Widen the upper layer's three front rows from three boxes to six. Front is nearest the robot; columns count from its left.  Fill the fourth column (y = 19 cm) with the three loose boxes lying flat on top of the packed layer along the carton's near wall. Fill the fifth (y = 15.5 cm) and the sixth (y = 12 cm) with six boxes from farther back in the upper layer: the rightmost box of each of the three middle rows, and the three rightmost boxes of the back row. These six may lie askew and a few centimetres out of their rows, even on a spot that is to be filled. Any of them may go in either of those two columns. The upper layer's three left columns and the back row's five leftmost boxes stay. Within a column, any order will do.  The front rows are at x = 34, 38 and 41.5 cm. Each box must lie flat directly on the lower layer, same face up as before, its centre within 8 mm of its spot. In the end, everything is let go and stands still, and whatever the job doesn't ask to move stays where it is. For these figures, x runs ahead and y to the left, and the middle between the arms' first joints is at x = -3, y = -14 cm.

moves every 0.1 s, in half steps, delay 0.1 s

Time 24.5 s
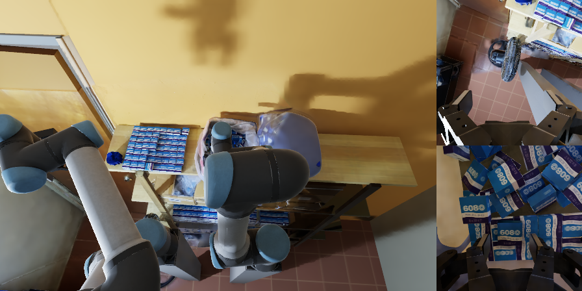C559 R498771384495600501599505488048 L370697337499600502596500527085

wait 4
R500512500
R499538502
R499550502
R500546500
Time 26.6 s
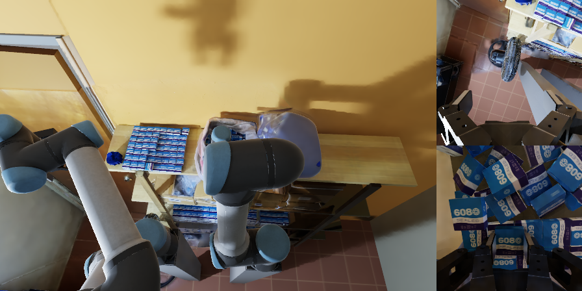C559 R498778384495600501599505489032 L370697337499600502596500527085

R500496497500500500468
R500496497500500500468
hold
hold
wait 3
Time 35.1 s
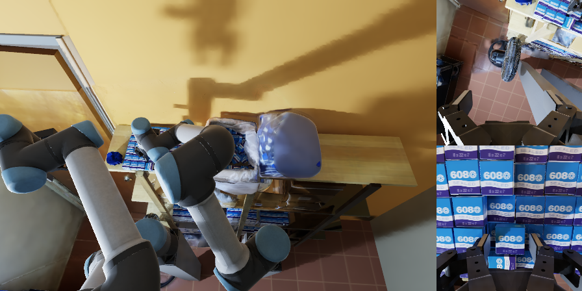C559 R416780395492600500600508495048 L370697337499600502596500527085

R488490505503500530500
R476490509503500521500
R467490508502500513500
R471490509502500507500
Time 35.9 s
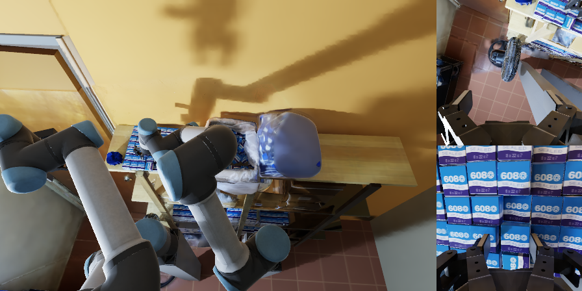C559 R411779395479598501598521495048 L370697337499600502596500527085

R500474503
R504460501
R523430523508502491500
R540404543519502482500
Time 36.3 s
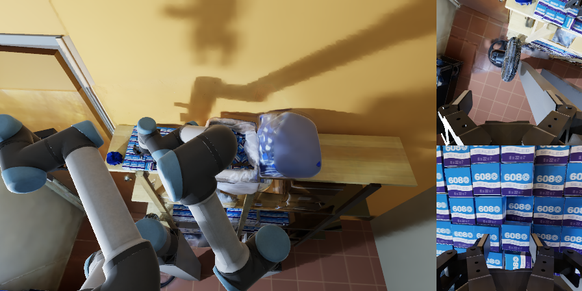C559 R411777396479598501598521495048 L370697337499600502596500527085

R555384564527504476500
R565372578532504470500
R571364583535504466500
R572360587537504463500
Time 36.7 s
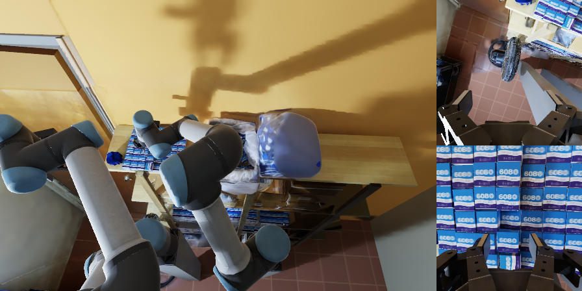C559 R416765402488599510599513495048 L370697337499600502596500527085

R558390567529502473500
R541420547521502482500
R524450527512500489500
R515470513507500495500
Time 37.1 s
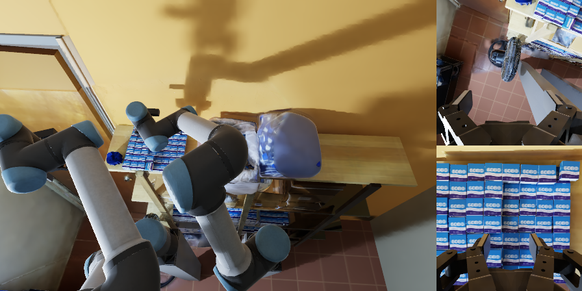C559 R423753411500598522600502495048 L370697337499600502596500527085

R509482505
R506488502
R504490501
R503494500
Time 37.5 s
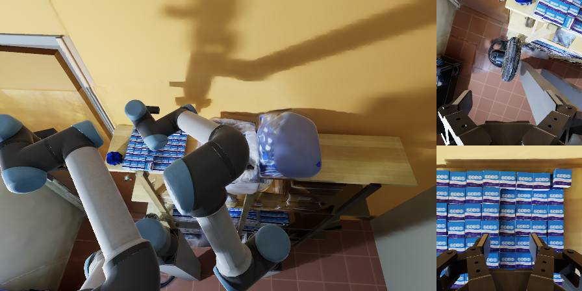C559 R424750412501597524600500495048 L370697337499600502596500527085

hold
hold
R501504498
R501506498
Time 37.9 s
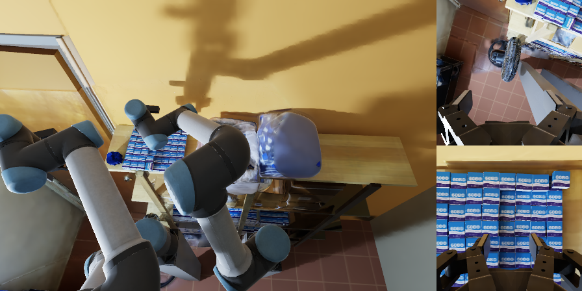C559 R424749412501597524600500495048 L370697337499600502596500527085

R500504500
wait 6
R500504503500502500500
R503506505499510502500
R508512512499520504500
R511518521499532507500
R518524529496546510500
R521532537497558513500
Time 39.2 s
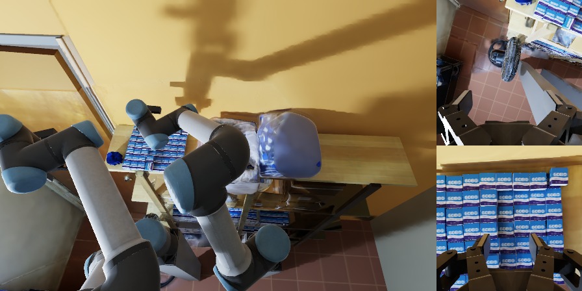C559 R425751413501597524599502488048 L370697337499600502596500527085

R526536544497570516500
R530542548495580517500
R533546553497588519500
R536550556496594520500
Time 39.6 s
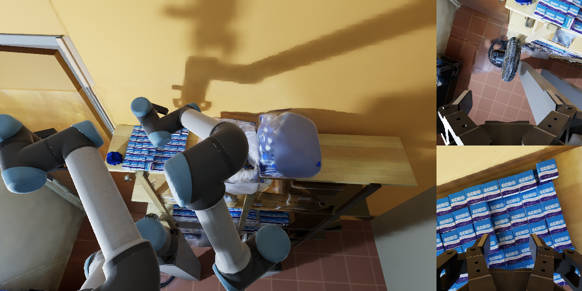C559 R428755418502598521592507461048 L370697337499600502596500527085

R539554558496598520500
R542556558496602520500
R542556558496602520500
R543556557497602519500
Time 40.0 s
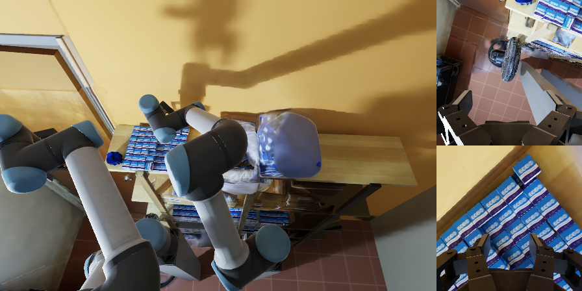C559 R433762424502598519568512428048 L370697337499600502596500527085

R543554554497598519500
R543552551497594516500
R540548546497586516500
R535542542497578513500
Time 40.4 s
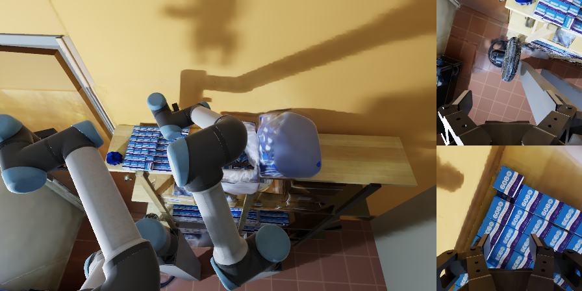C559 R438768431502599516533515407048 L370697337499600502596500527085

R531536535498566511500
R525530530498554509500
R518522521499538507500
R512514513499524504500
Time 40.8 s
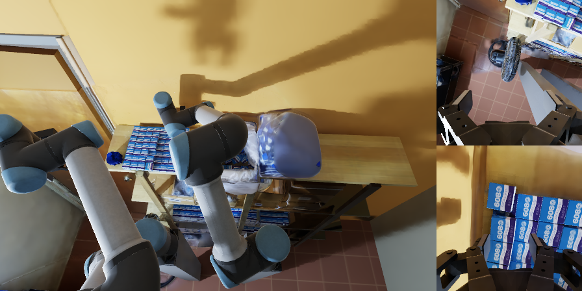C559 R442773435502599515503514401048 L370697337499600502596500527085

R506506508500514503500
R502502504502506501500
hold
hold
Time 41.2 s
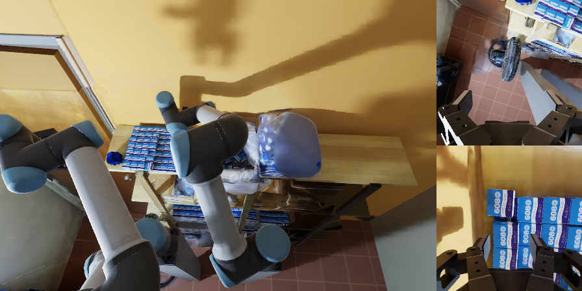C559 R443774436501599514495514401048 L370697337499600502596500527085

hold
hold
hold
hold
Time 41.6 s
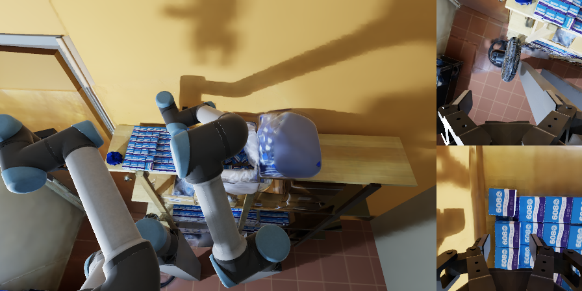C559 R443774437501599515495515401048 L370697337499600502596500527085

R500514500
R499536504
R499546507
R499540507
R499528507
R499516504
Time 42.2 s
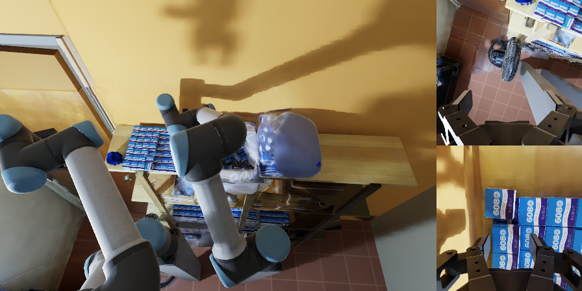C559 R443779437501599515495515401048 L370697337499600502596500527085

R499506504
hold
hold
R500496503
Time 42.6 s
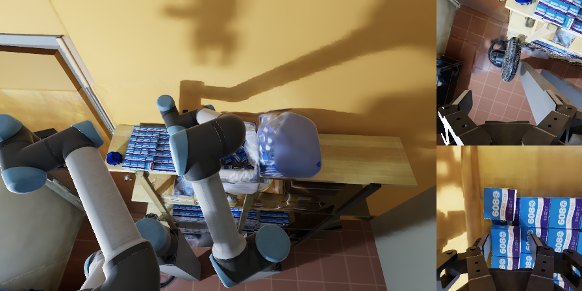C559 R443780437501599515495515401048 L370697337499600502596500527085

hold
hold
hold
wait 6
R500496500500502500460
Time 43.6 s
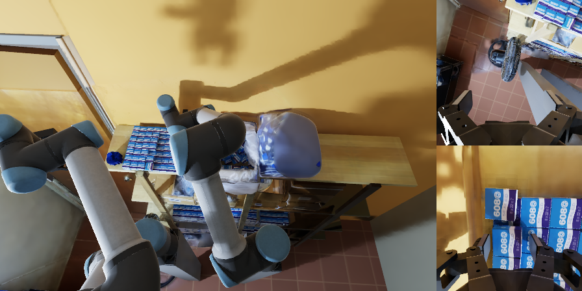C559 R443780438502599515495515401048 L370697337499600502596500527085

R500496500500502500460
R500496500500500500460
hold
R500498500500500500460
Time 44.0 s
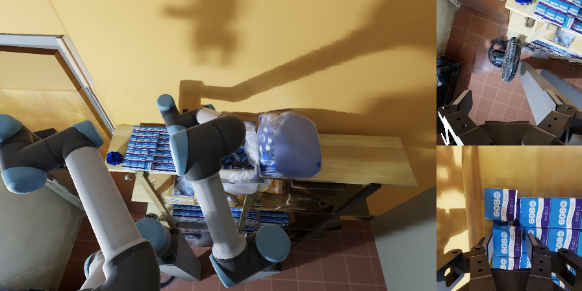C559 R443780437502599514495515401036 L370697337499600502596500527085

R500500500500500500467
R500500500500500500467
R500500500500500500467
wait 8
R498474496
R499450492
R499450492
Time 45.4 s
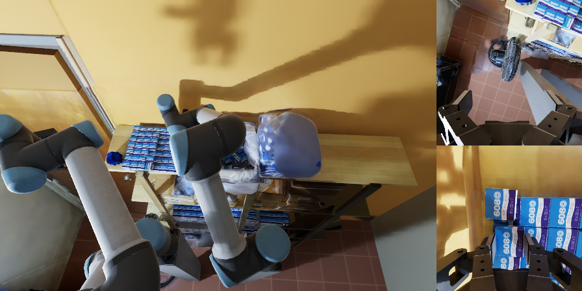C559 R443779437502599514495515401033 L370697337499600502596500527085

R498460493
R500476494
R498490496
R498496496
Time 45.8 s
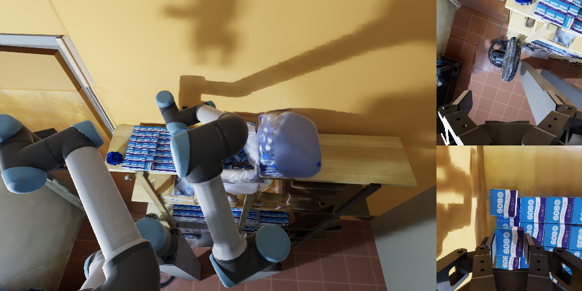C559 R443774437501599515495515401033 L370697337499600502596500527085

R498500496
R498500496
R498502496
R498502496
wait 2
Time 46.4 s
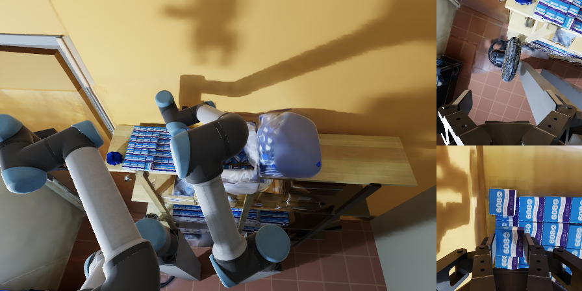C559 R443773437502599514495515401033 L370697337499600502596500527085

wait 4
R483500474
R445500399
R405500302
R412500315
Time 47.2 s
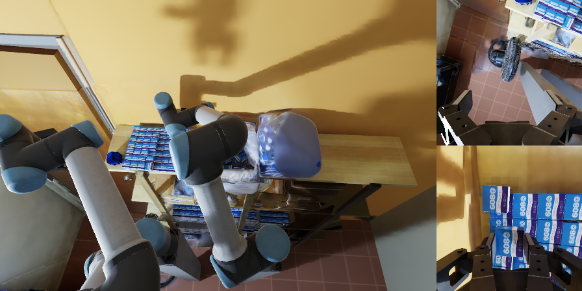C559 R441774432502599514495514401033 L370697337499600502596500527085

R403500253
R431500309
R434502283
R450502308
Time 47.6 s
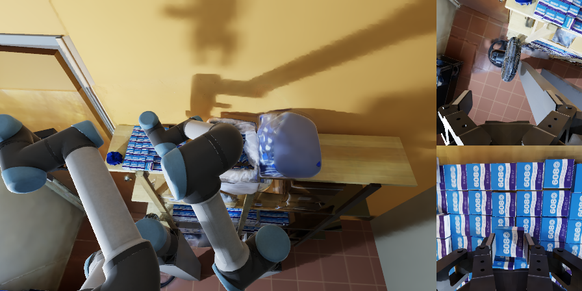C559 R429774406502599514495514401033 L370697337499600502596500527085

R466502353
R481500403
R491500447
R495500475
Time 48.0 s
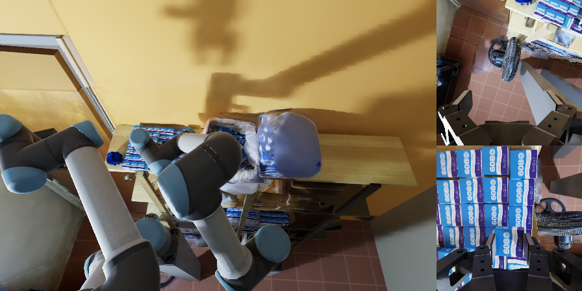C559 R425774387502599514495514401033 L370697337499600502596500527085

R498500490
hold
hold
hold
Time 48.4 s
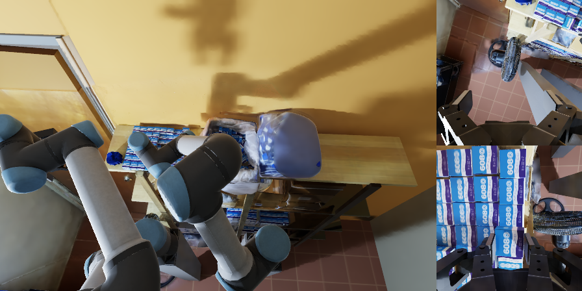C559 R424774385502599514495515401033 L370697337499600502596500527085

R502500504
R502500504
R502500504
hold
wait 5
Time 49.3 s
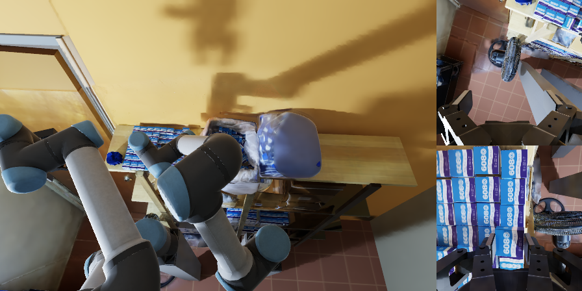C559 R424774385502599515495515401033 L370697337499600502596500527085

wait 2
R494512500
R487532499
R483544501500498500490
R484540500
R489530498
R493518496
